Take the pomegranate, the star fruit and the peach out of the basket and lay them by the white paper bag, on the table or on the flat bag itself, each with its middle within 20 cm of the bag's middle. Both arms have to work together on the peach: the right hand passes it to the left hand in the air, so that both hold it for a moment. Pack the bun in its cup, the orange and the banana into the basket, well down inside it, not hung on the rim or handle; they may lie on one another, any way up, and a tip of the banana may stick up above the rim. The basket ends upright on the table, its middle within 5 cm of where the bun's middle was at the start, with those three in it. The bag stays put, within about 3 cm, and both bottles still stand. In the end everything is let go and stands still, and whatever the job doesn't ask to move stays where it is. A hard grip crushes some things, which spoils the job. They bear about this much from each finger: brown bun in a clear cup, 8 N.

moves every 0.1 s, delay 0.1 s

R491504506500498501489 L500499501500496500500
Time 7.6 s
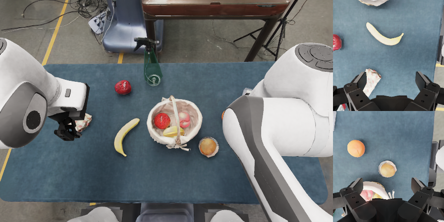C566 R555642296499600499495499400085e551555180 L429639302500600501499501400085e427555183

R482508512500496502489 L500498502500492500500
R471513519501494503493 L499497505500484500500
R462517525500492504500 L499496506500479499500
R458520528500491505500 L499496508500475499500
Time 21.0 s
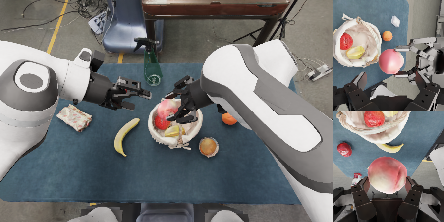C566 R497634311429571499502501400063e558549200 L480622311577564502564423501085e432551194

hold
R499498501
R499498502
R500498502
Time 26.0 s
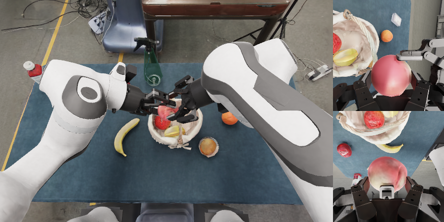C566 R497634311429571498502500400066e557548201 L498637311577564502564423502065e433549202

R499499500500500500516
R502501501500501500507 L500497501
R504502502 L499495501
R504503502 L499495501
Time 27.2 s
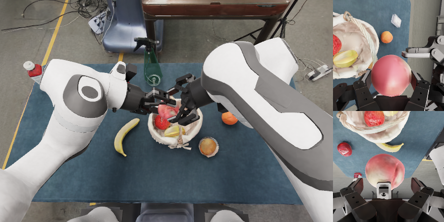C566 R498633312429571499502500400085e558549200 L497636313577563503563423502065e432549202

R537473503501501501495 L457486492500502507490
R538486507502502502500 L451495490500502510490
R536502510502502502500 L450503488499501512490
R529520511502501502500 L450512486499501512490
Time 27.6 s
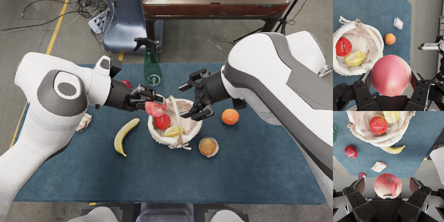C566 R510629314428569503497501400080e558549199 L485632313573568505568427498065e432550197

R523534512 L451519484499501512490
R518543514502499501500 L452524483499501512490
R514547517502500501500 L452527482499502512490
R511549520503502502500 L453529482500503512490
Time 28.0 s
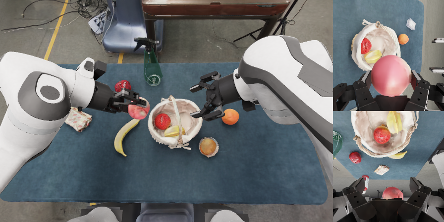C566 R516637316428569503497501400080e559548203 L473636312567574506575433498065e433551195

R509548521503502502500 L453530483500503512490
R508549520504502502500 L453530484501503512490
R506549520504503502500 L453531486502503512490
R503549520504503502500 L452532487502503512490
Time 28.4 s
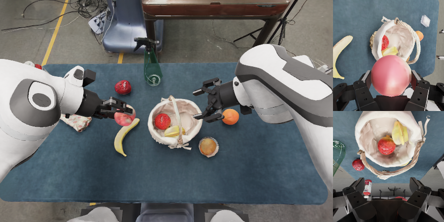C566 R520651320426568506494502400080e557547214 L460643309559580505581441497065e434551194

R501550519504503502500 L452532487502502513490
R495550517504502501500 L453533487502502513490
R491551516504502501500 L453533488502502513490
R482546512507500503500 L453533488502503513490
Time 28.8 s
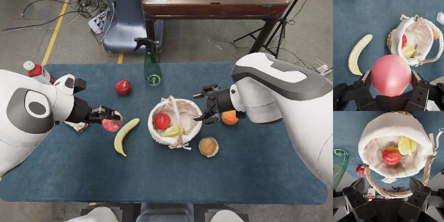C566 R520666324425565510490504401080e555548227 L446652307550586507587450495065e435551194

R474541509509498505500 L453533488502503512490
R473534506509498504500 L453533488502503512490
R475528504508499501500 L453534489502503512490
R483519504506500500500 L453534489501503513490
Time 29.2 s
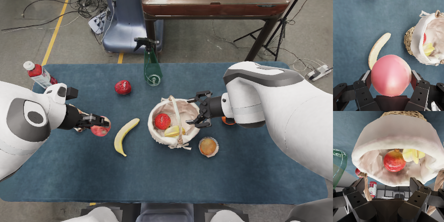C566 R514677325421560514490510401080e553550237 L433660305541591510591460492065e436551195

R489510504505500499500 L453534489501503513490
R495505504504500499500 L454534489500503512490
R497502505503500499500 L454534489500503512490
R497502504503500499500 L454534489500503512490
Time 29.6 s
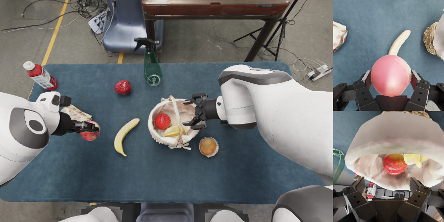C566 R512679325421560514490511401080e552551239 L421668304531594512595470491065e436550199

R497502504503500499500 L454535489500503512490
R497502503 L455535489500504511490
R497502502 L455536489500504511490
R498502501 L456536489500504511490
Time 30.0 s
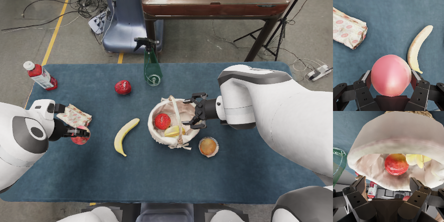C566 R512679326422560516490514401080e551551239 L408676302521597515597480490065e434549205

R499502501 L456537489500504512490
L458539489500504512490
L460540489500504511490
L466541490499504511490
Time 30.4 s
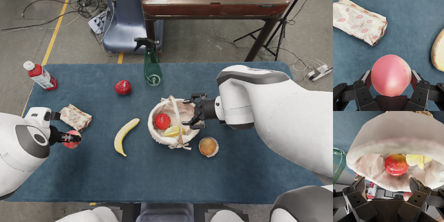C566 R511679325422560516491514401080e551551240 L397684300512598517599490489065e431547213

L471540492499504510490
L478535493499504508490
L485532495499503506490
L490527497499503505490
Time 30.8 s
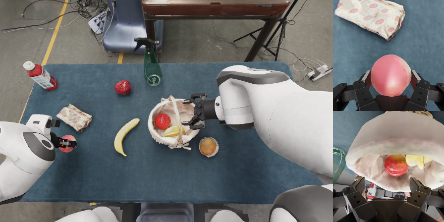C566 R511679325422560516491514401080e551551240 L388694298503598518599499488065e425547224

L495522500499503504490
L497519501499502502490
L498516502
L497514503
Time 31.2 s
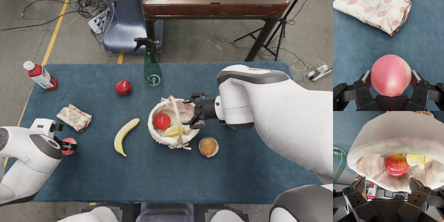C566 R511679326422560516491514401080e551551240 L387700297500598518599502488065e422549232

L497514504499503501490
L497514504499503501490
L498515504
L498513503
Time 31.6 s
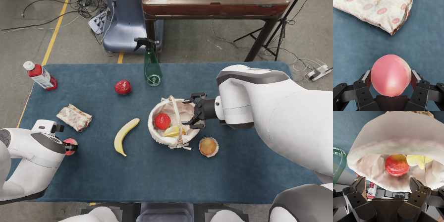C566 R511679326422560516491514401080e551551240 L387702297501598518599502487065e421549236

L499510504
L500507504499502502520
L500505504499502502520
L501504504499502501520
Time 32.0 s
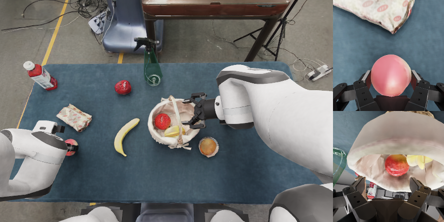C566 R511679326422560516491514401080e551551240 L386704297500598518599502487072e420550239

L501504504499502501513
L501504503
L500504502
L500503501
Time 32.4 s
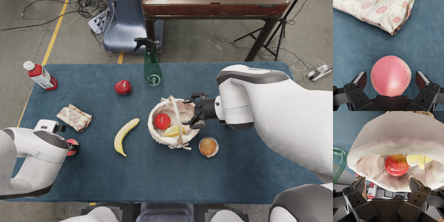C566 R511679326422560516491514401080e551551240 L386704298500599517599503486085e420550240

hold
hold
hold
hold
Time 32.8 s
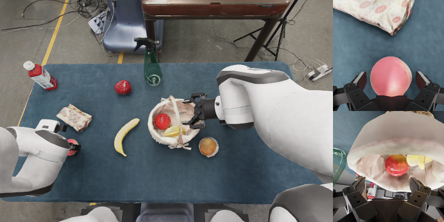C566 R511679326422560516491514401080e551551240 L386705298499599517599503485085e420551242

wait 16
L500500498
L500500498
L500500498
L500500498
L500500498
hold
hold
hold
hold
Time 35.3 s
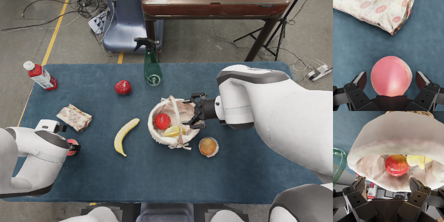C566 R511679326422560516491514401080e551551240 L386705298499599517599503485085e420551241

hold
R494506497498500497500 L501490498
R488513494496500495500 L501480497
R484518493494502493500 L502469494
R483523492492504491500 L504462491501497498500
R484523493490507491500 L504458486501496498500
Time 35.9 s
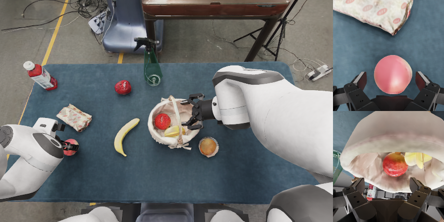C566 R509681325423562514490510401080e550551240 L385700297499599516598504483085e421549234

R486522495489509491500 L505458483500495499500
R487521496487511492500 L506460479498495499500
R487520497485512492500 L506463477497494500500
R486520498483513492500 L505466475496494500500
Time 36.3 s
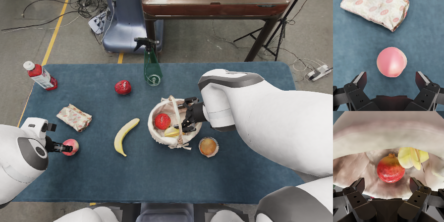C566 R503686322428569511481496402080e547552242 L385688292500599514599502486085e430548215

R485520500481514492500 L504468473496493500500
R485520501479514492500 L504469473496493500500
R486521501478514491500 L504470473496493501500
R487521502478514491500 L504470473495493501500
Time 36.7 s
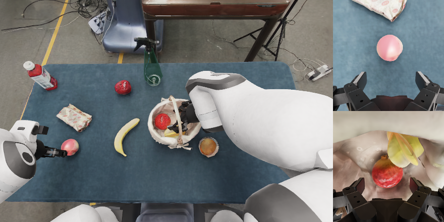C566 R499690322432573506466476409080e544553245 L385680284501600509600500491085e441551201

R487520502478513492500 L504471472495493501500
R491516502485509493500 L504479479496494501500
R493515503486508493500 L503481482497495501500e533518479
R494514502487507494500 L504484483497495501500
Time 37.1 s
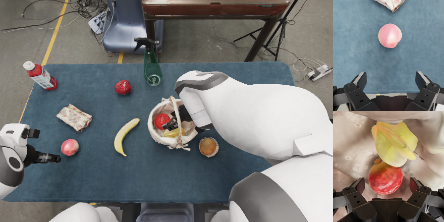C566 R495693322435576499454460421080e542555248 L385673277500600505600500496085e451555192

R493512502487507494500 L503484485497495500500
R494510501490505495500 L503487490498496500500
R493509501491503496500 L503488492498497501500
R494509500492503497500 L503489493498497501500
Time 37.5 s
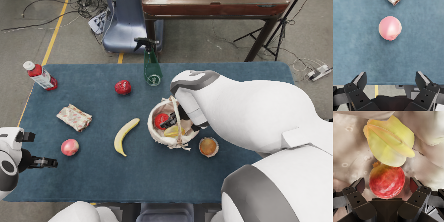C566 R494695322437578496447454429080e540556250 L386669273501600502600499499085e457559188

R494509500492502497500 L502490494498497501500
R494510500492502497500 L502490494498497500500
R494510500492502496500 L501490494498497500500
R496509500494501497500 L501492497
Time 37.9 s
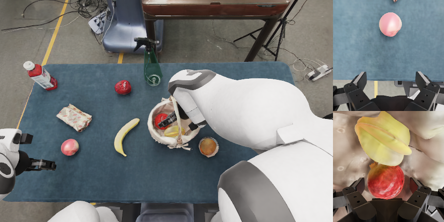C566 R492696322437578492443448436080e540557252 L386667270500600500600499501085e460561186

R495509500493501497500 L501493500
R495509500492502497500 L501494502
R496509501494501497500 L502495503
R497508501497500497500 L502496503
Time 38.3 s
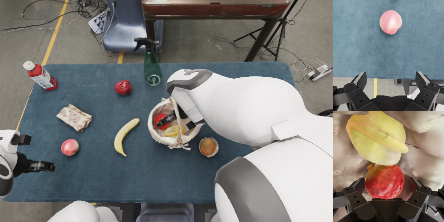C566 R491696322438577489441444442080e539558253 L386666269500600500600500502085e461562185

R499508501498499497500 L501496503
R499507500499498497500 L501496503
R500507500499498498460 L501496503
R500507501500498498460 L501497503
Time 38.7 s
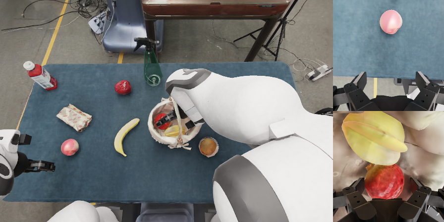C566 R491697322438578489440444443078e539558254 L386666269500600500600500503085e461562185

R499506501500498498460 L501498502
R500504501500498498460 L501499502
R500505499500499498460
R500505499500499499460
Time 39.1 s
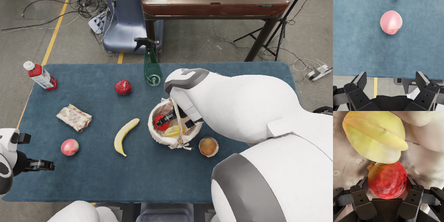C566 R491697322439578488440444442064e538559254 L386665270500600499600500503085e461562185

R500505499500500499460
R500505499
R500505499
R500505499
R500505499
R500505499
R500505499
R500505499
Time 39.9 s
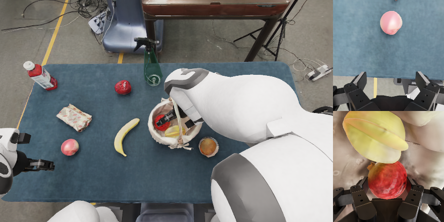C566 R491697322439578488440444442064e538559254 L386665270500600500600500503085e461562185

R500505499
R500505499
R500505499
R500505499
R500505499
R502503499503498500490
R504502499507496500490
R508499499513492501490
R512497499519489502490
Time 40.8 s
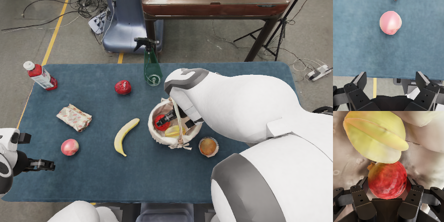C566 R491697322439578488442445440064e538559254 L386665270500600499600500503085e461562186

R516494499523488503490
R520491499526488503490
R523488499527488503490
R524484498527488503490
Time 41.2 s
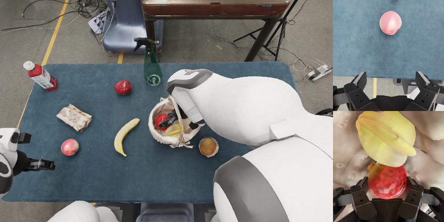C566 R492697323437578494453456423064e539558253 L386665270500600500600500503085e461562186

R524481496527487503490
R523478495527487504490
R522476494527487504490
R523475494527487505490
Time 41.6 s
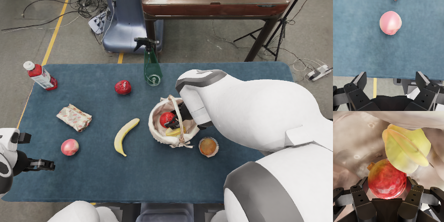C566 R498695325435576503467475409064e542556250 L386665270500600500600500503085e461562186

R522475494525487505490
R521475494523487506490
R520475493520488507490
R518474494519489508490
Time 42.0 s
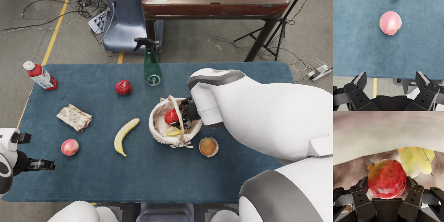C566 R503690326432572509482495402064e545554247 L386665270500600499600500503085e461562186

R518473495517490509490
R518471496516490510490
R521467497512491510490
R524464497510491510490
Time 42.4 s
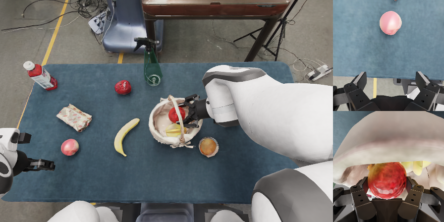C566 R508685327425566511492508401064e548553245 L386665270500600499600500503085e461562186

R529454499507494506490
R533446501506497503490
R532434501505500500490
R528424500503502499490
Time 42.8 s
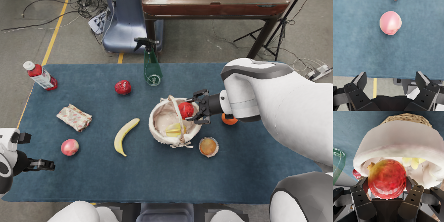C566 R517676328422562509498512401064e553551240 L386665270500600499600500503085e461562186

R514420498503503498490
R501420496503503498490
R484426494502503497490
R471433492502503497490
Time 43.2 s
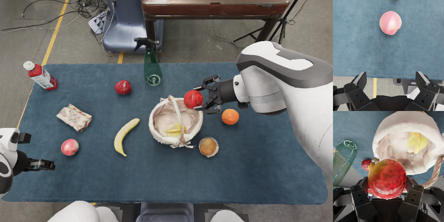C566 R522656331424564512496514401064e556548226 L386665270500600499600500503085e461562186

R460446491502504496490
R455457492502504495490
R454473493502505493490
R455485495502505493490
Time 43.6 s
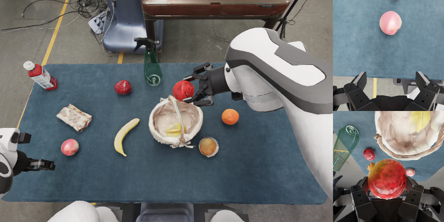C566 R510640330426566513494514401064e555547214 L386665270500600499600500503085e461562186

R469493496503504494490
R471503496503505494490
R470509498503506494490
R476509498503505495490
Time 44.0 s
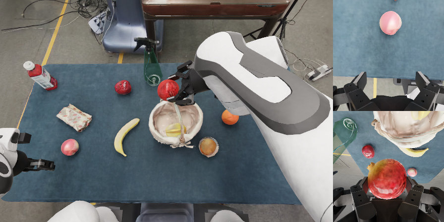C566 R498638330431570515493514401064e554547212 L386665270500600499600500503085e461562186

R472517497502505496490
R471523498502506496490
R478521499502505497490
R476525498502505496490
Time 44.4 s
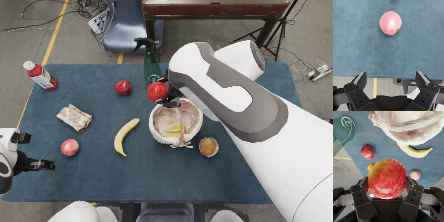C566 R488642330435574517491515402064e551547214 L386665270500600499600500503085e461562186

R474527499502506496490
R479521499502506497490
R475524499502506496490
R473525501503506496490
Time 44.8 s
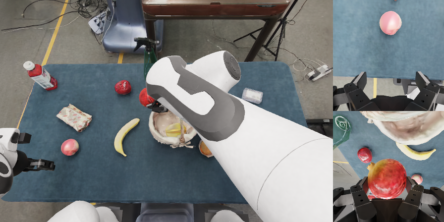C566 R479651329439577519489516402064e548547220 L386665270500600500600500503085e461562186

R478519502503505497490
R474521503502505496490
R471522505502506496490
R477518505503506496490
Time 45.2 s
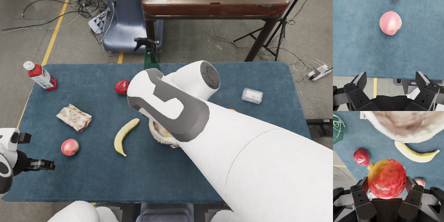C566 R472657328443579521488517402064e544548225 L386665270500600500600500503085e461562186

R472520505503506496490
R469521505503506495490
R475516505502506496490
R472518505502505495490
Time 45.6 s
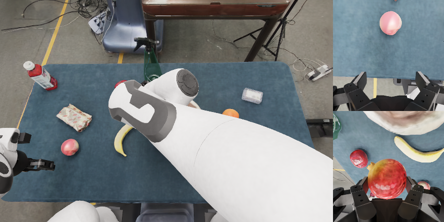C566 R463663329447581523485518403064e540550232 L386665270500600500600500503085e461562186

R470519505503506494490
R476515506503505495490
R472517505503505495490
R469519505503505494490
